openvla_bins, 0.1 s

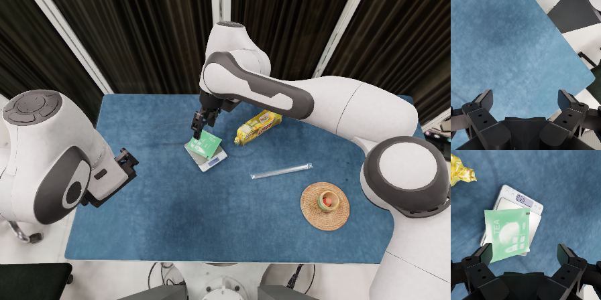R -68 -63 838, -24 74 63, -44 50 -75, 85. L -266 87 633, -5 44 90, -69 63 -35, 85. Camera 843, -1 -40 -92

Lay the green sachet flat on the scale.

128 128 128 128 128 128 255 128 128 128 128 128 128 254
